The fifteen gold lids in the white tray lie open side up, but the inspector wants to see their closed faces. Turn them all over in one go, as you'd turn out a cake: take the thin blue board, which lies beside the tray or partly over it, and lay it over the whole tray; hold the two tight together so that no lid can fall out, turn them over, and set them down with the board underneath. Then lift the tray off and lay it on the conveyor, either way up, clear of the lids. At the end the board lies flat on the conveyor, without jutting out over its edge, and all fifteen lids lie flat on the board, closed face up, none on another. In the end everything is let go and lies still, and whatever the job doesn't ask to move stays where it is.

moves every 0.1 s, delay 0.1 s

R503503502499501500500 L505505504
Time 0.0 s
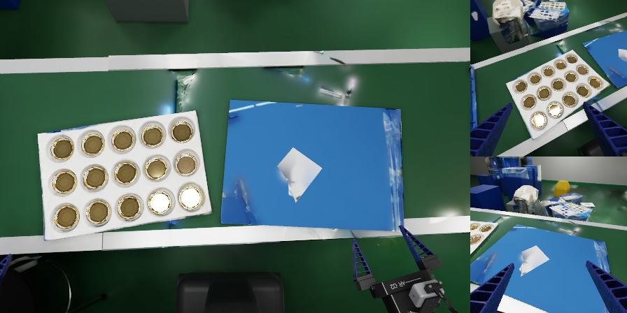C580 R584664235475528593596495528104e599603116 L401636232530558575593501462103e402594120

R506505504498502500500 L510509507499501500500
R508507507497503500500 L523520515497502500500
R509509508497504501500 L531529522497503500500
R513513511495506501500 L541536525496504500500
R517517514494507501500 L542538526496504500500
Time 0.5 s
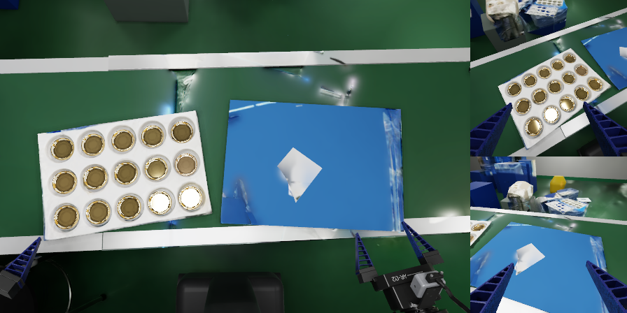C580 R589669239481533592598497521104e602605119 L412647242531561573592500461103e395590129

R518518516494507501500 L541535522496505500500e471479549
R520519517493508501500 L535531519496504499500
R521520517492508502494 L531526517497503500495
R521520518492508502494 L528523516497502500495
R522521518492508502495 L531522516497502500500
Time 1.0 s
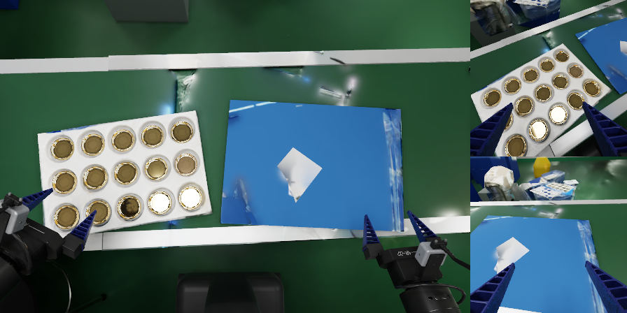C580 R600679247493545589600502506098e610610128 L428662253534566567590498457099e383585152

R521521518492508502500 L531523516497502500500
R522522517491508502500 L531522515497501500500
R521522517491508502500 L528521514497500501500
R522522517491508503500 L534522515497500501500
R522522516491507503500 L539524517496499500500
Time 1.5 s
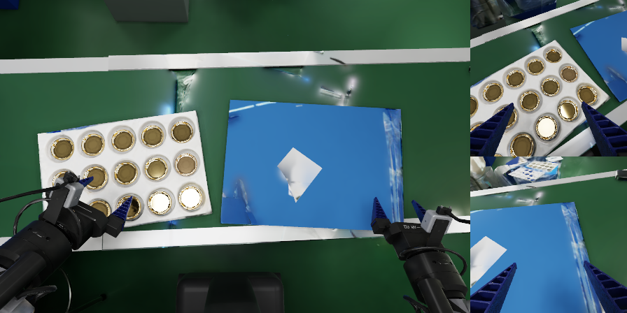C580 R611690255503559581599507491097e618613143 L443674260533570563590496457099e382601171

R523522516491507503500 L548526517494498500500
R523522516491508503500 L552528517494496501500
R523522516491507503495 L556527514493495500495
R522522516491507503495 L556527511492494500495
R521522514491506502500 L556525509492492501500
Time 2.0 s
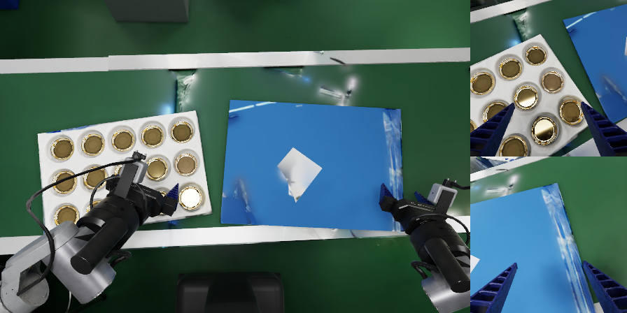C580 R622702263509572569596511476092e624612161 L468688267527578557594492466095e399634190

R519521514492505502500 L557525506492490501500e567543533
R515521512494504502500 L558524504491490501500e570534528
R510520510496503501500 L557525503490490501500
R505520507497502501500 L556525504491490501500
R504518506497501501500 L554526503492490501500
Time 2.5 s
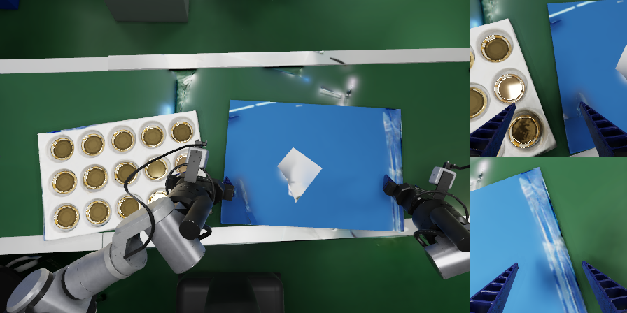C580 R627712268511579561594511469092e624615174 L498701270516586548598490486094e430650204

R502516505 L540530503496492501495
R501514504 L525534504500494500495
R500512502 L510535502502496500500
R501508501499500500500 L503532500503498499500e499502497
R500506501 L499524499e495499502
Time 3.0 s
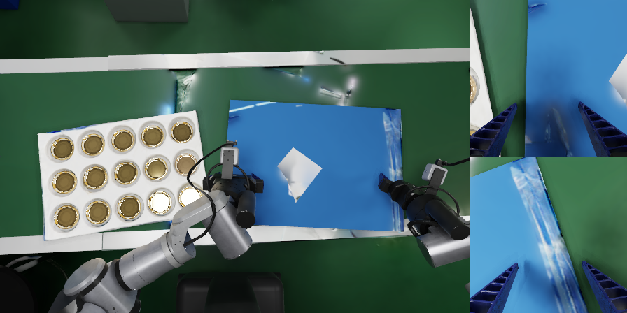C580 R628719270510580559594511468092e622620177 L511716271513586549599488496090e446652206

R500506501 L497516500
R499504500 L500507500
R499502499 L499503500
R499502498
R499502498
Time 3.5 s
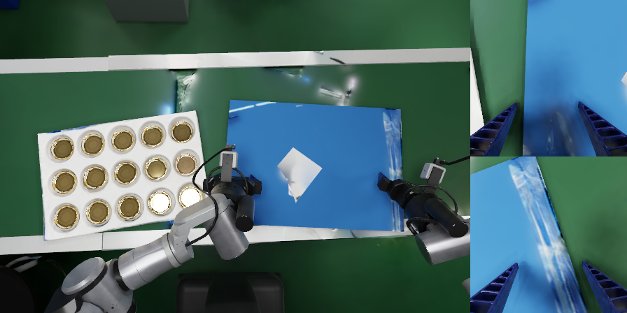C580 R628720270510580559594511469092e622621178 L510720272512586550599488496090e446652206

R499502498
R499502498
R499502498
R499502498
R494502498 L505501499
R488502498 L511502498
R485502498 L512502497
R485502498 L511502496e506494509
R490502493 L505502491e499495508
R493502488 L503502484
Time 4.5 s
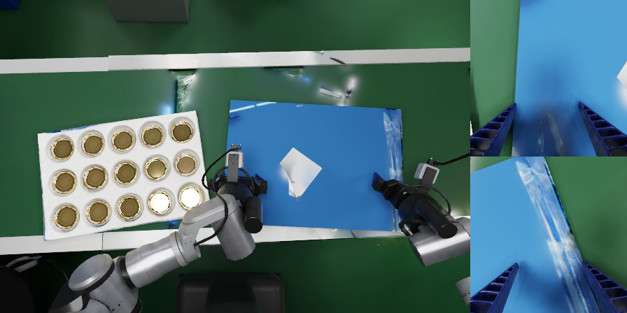C580 R624720269512580559594510468092e621622175 L513720271511586550599489496090e448652207

R493502478 L502501472
R493502468 L503501464
R494502463 L504501461
R494502463 L504501461
R494502469 L504501466e493503493
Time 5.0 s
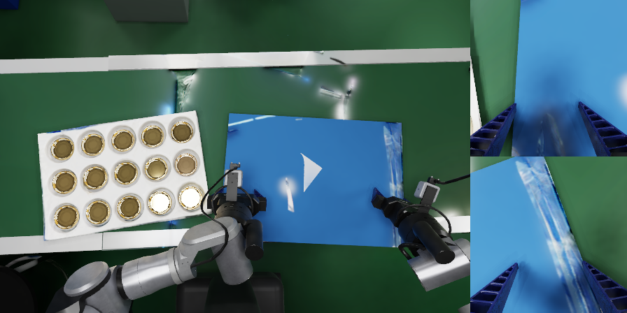C580 R623720256511580559594510469092e622620166 L512720262510586550599490497090e444653204

R500500500500500500500 L500500500500500500500
R500500500 L500500500500500500500
R499499496 L500500515
R499500499 L500500510
R500499510 L500500502
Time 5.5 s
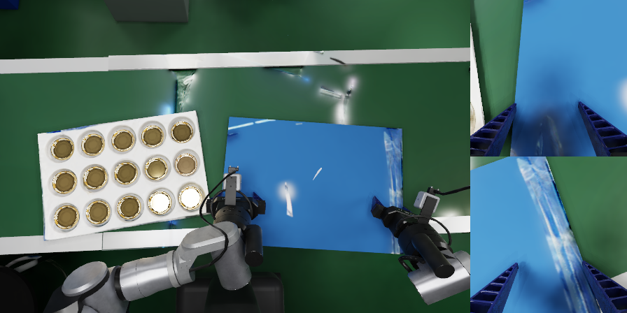C580 R622720253511580559594510468092e622619162 L512720259510585551599489498090e444653204

R501499508
R500499504
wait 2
R498499501 L502499500
R496499502 L504498500
R496498499 L504498497
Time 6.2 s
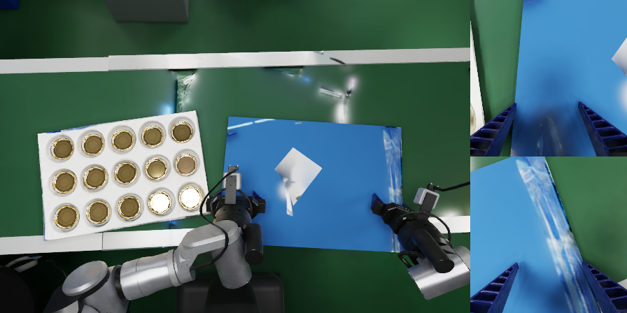C580 R622720255511580559594510468092e622620164 L512720259509586551599490498090e444653204

R496498497 L503498495
R497499496 L504498493e497497505
R497498499 L504498495e497496507
R496498499 L503498496
R496498499 L503498495
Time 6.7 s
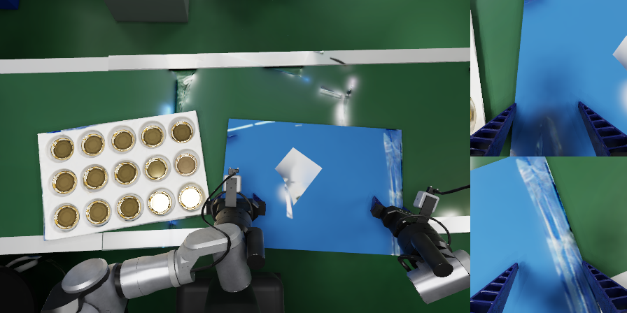C580 R622720252512580559594509468092e622619162 L512720257509586551600490499090e443653205

R496498499 L503498495
R497498499 L503498495
R496498499 L503498496
R496498500 L503498496e498496506
R496498501 L503498497e498495508
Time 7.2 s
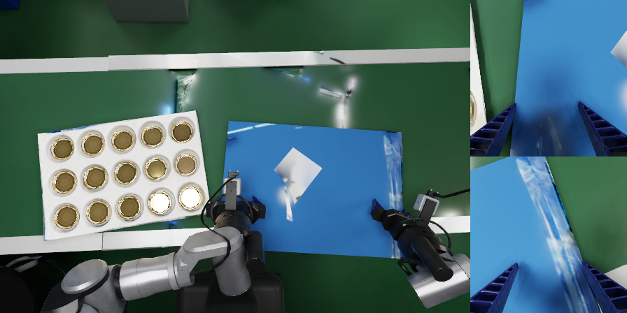C580 R622720250512580558594509468092e622619160 L512720256509586551599490499090e443653205

R497498501 L503498496
R497498500 L503498496
R497498499 L504498496
R496498499 L503498496
R496498499 L503498495
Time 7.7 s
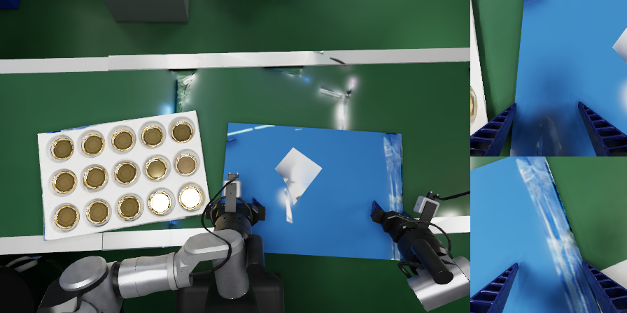C580 R622720249512580559594509468092e622619159 L511720254509586551600490499090e442652207

R497498500 L503498495
R497498500 L504498496e499497505
R497498501 L503498498e499496506
R496498502 L503498499
R497498503 L503498499
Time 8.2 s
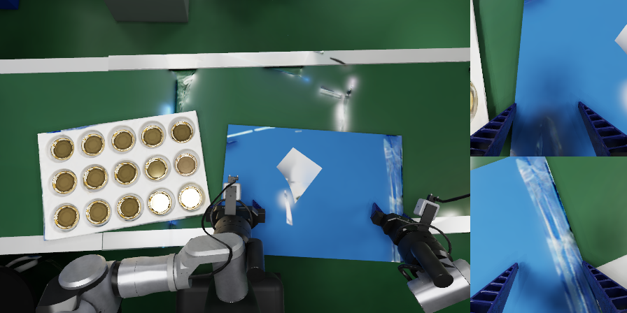C580 R622720248512580559594510468092e622618158 L511720253509586551600490499090e441651207

R497498503 L504498499
R497498503 L504498499
R497498503 L504498499
R497498503 L503498499
R497499502 L503498499
R497499502 L504498500
R503496502 L498494500
R508492502 L492491500
R507480499502503502500 L489477502498503501500
R504470497504507504500 L487466503495505504500
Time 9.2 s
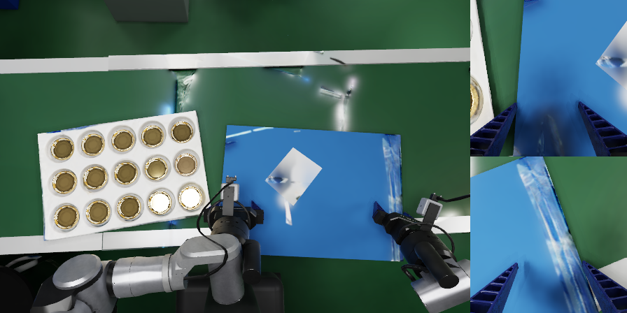C580 R623716249510579560593513467092e622615156 L508717251509587548600491497090e436649209

R489473484507507511491 L471468507494509503500
R479481470509507515491 L451481505492512502500
R473491457508507519487 L437491506491512503500
R469493456508506522492 L441493504491512502500
R467498455507507523488 L439495505492511503500e455478487
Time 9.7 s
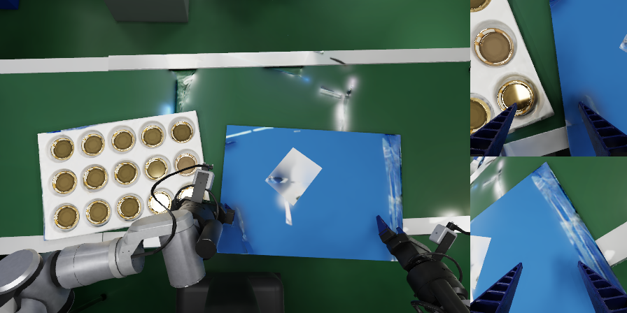C580 R610706235495570571580546461076e619608140 L485708252513594530597494477090e417638211

R465501456506507523491 L439496504493511504500e462480485
R462507460507509523487 L439497503493510504500
R460510463508511522492 L437498505494509505500
R456514468510513522488 L437498505496508504500
R455517473512514521491 L437499504497508504500
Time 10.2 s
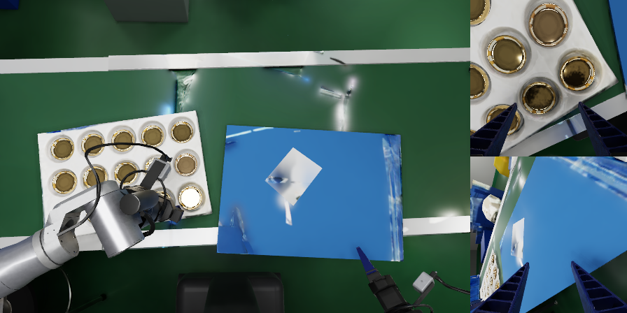C580 R589707217482551584546580461057e608612129 L455707253512598516590496458090e399625205

R454520480514515519488 L436500503497508504504e478482480
R454522483514515517492 L437500503498507503500e482485480
R459522491514514515491 L436501502498506503500
R465522497514513513495 L435501503498506503500
R480519511513511510500 L436501503499506503500
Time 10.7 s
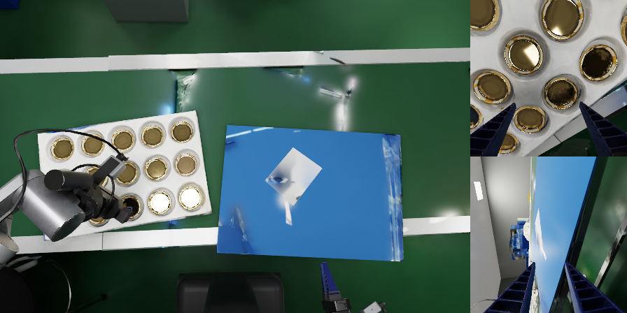C580 R567715212496520598509598480041e587635126 L424708253510599509583497444093e389616197

R490518520511509507500 L435501503499506503500
R499513521508506504500 L446508502500505502500
R500511517505504502500 L455514504501503501500
R503507508502502500500 L474517502e502513495
R501504502 L488517503502499500500e504516496
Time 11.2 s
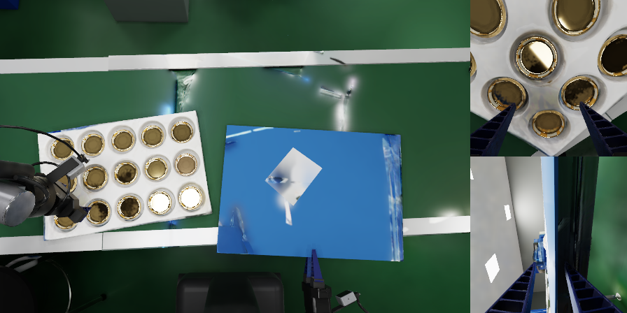C580 R564720221505506600499600494041e574650137 L400712255508599508577499437093e387613193

R502502499 L498510501
R501502499 L497503500
R502502499 L499499502
R501501499
hold
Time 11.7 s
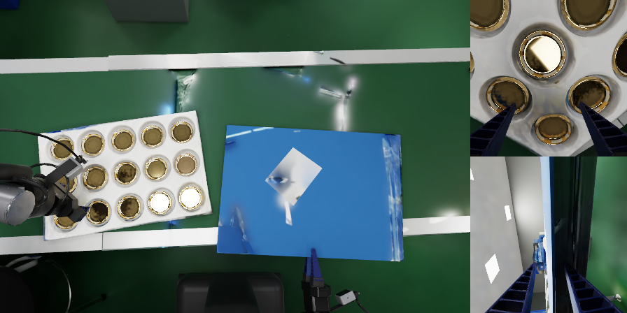C580 R565720220505507600499600493041e573651138 L400715254509599509578499437093e387616192

hold
hold
hold
hold
R500500500500500500460 L500505500
R500500500500500500460 L500510499
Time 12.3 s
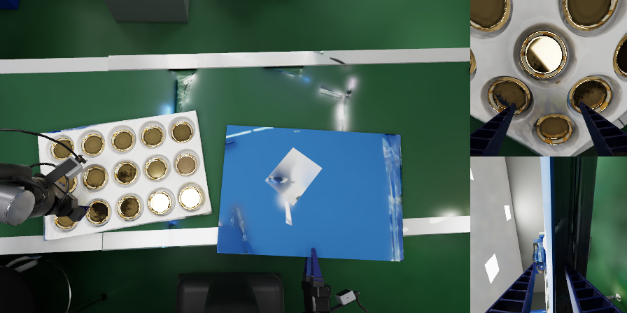C580 R565720220505507600499600493027e573651138 L400716255508599510578500437093e388616192

R500500500500500500473 L500512498
R500500500500500500493 L499512498
R500501500500500500495 L499510498
R500501500500500500495 L498507498
R500501500500500500495 L499504499
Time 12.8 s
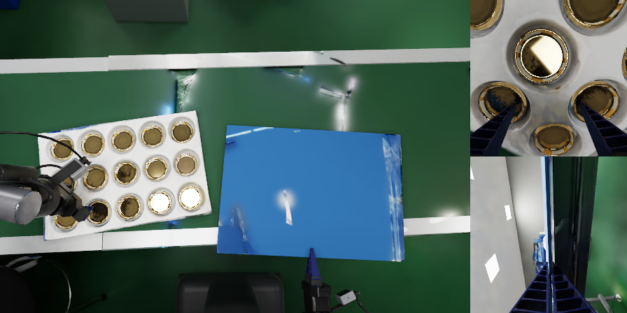C580 R565720220505506600500600494005e573651138 L400720255508599510578500437093e389619193

L499502499
L499502499
L499502499
L499502499
L499501499
L499501499
L499501499
R500492500 L499499499
R500483500 L499496499
R514475508502505500496 L504496493499501501500
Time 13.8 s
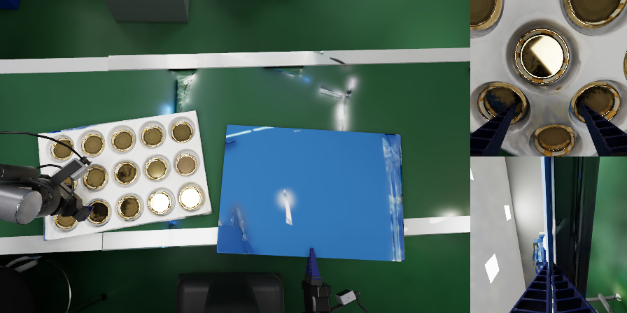C580 R565718220505507600499600493004e574650136 L400720255508599510578500437093e389619192

R528472516504510500496 L508498488499502500500
R540475524505515499497 L519501479499505500500
R544478528506516499497 L525501473499505501500
R533484523506512499497e500506508 L535501473499507500500
R522487516505508498497e504505508 L538501475499508499500
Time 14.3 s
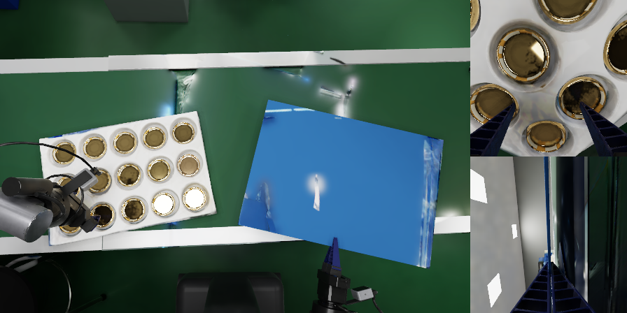C580 R582708230528501596499600499004e574647133 L409719246507599509573501432094e387617189

R508492508502503499497 L540500479499508499500
R502494504 L541501481499507499500
R501496501 L544501484499507499500e507518499
R501497501 L545501484499507499500e510521501
R501496501 L547501485499505498500
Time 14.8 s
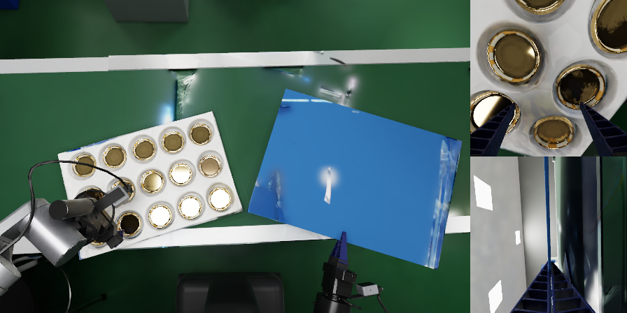C580 R584708232530500595499600500004e575648134 L428719239507599509565502424095e389622189

R501496501 L545501485498505498500
R500497501e507500503 L546501485498506499500
Re507500504 L545501485499506499500
R498499501 L547501485499505498500
L545502485499504499500
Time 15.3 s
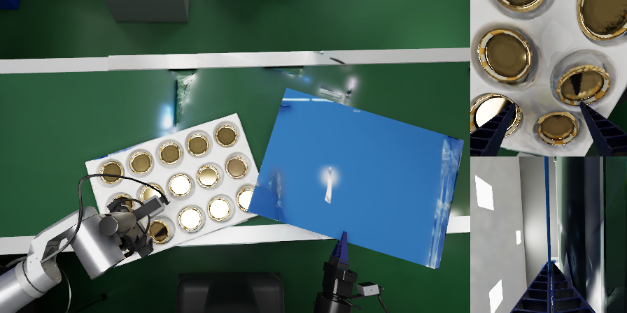C580 R584707232530499596500600501004e576648135 L448719235508599508559502420095e396631192

L545501485499505499500e524526505
L547501483498505498500e526526504
L500500500500500500500
L500500500500500500500
L479502506501497507500
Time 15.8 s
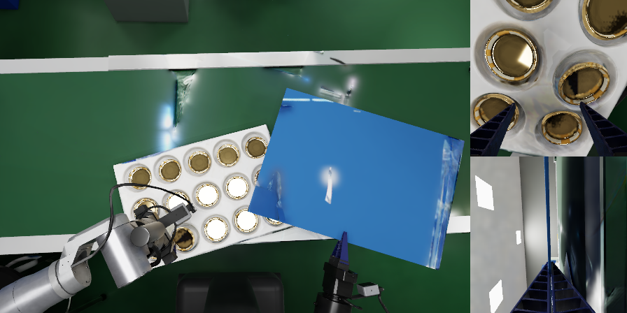C580 R584707232530499595499600501004e577648135 L453718234505599509559504419094e402638193

L509502495
hold
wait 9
L500501500
L500502500
L502502499500496500500
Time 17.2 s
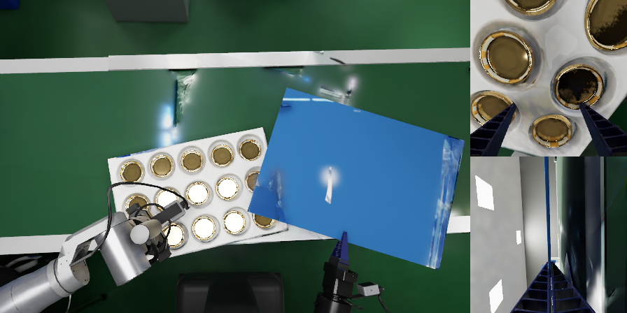C580 R584707232530499595500600501004e577648135 L455719233506600508558503418094e402638193

L504501498500492499500
L506500494499487498500
L508499492499482498500
L520499488499491498500
L531500485500502499500
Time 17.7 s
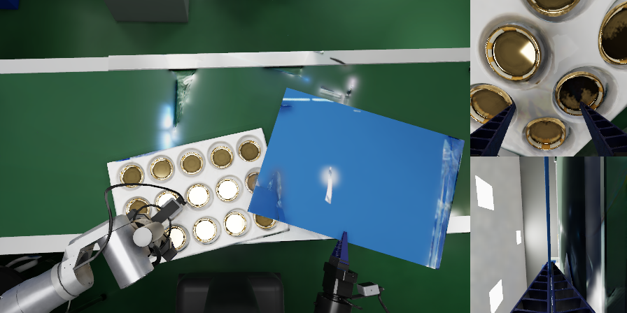C580 R584707232530499595500600501004e577648135 L459720230505600508573501432094e405641192

Re506500503 L539500486500509499500
Re506500503 L542499490500513499500
L542498494500512499500
L541499494501510499500
L541500493501508499500
